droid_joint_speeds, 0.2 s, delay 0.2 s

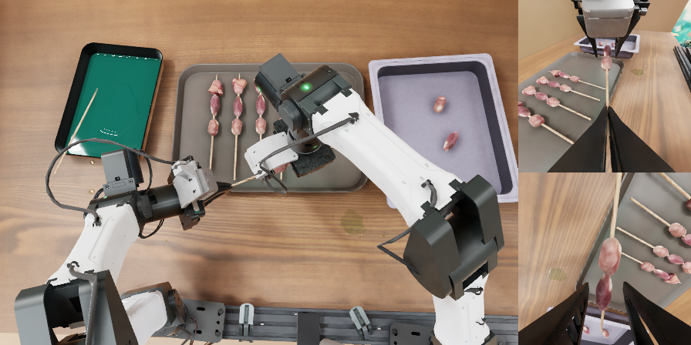R joints 43 123 108 -75 -1 -80, 303 39 117, -1 4 -100, 84 54 1, 46. L joints 19 75 24 -22 64 71, 236 171 103, 41 -81 -41, -89 -45 0, 3. Camera 32 53 880, 29 7 -95, 11 -99 -4

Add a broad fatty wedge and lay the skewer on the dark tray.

[-0.44, -0.48, -0.73, 0.16, 0.08, 0.51, 0.52, 0.01, 0.02, 0.03, -0.03, -0.01, 0.04, 1.00]
